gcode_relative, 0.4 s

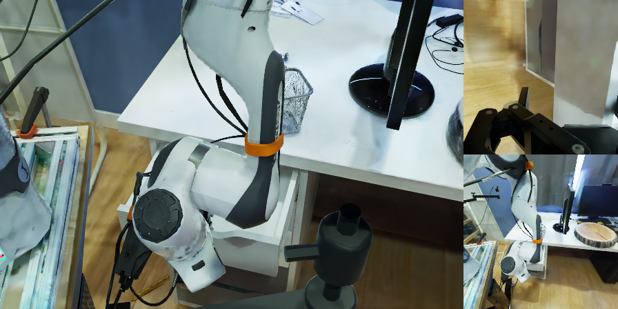R 296 73 -110, 18 45 -88, 33 81 48, 87. Camera 280 -536 708, 9 73 -68, 99 -12 0

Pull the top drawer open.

G91 G1 X-0.3 Y0.2 Z-0.5 A0.2 B0.0 C-0.4 S87.6
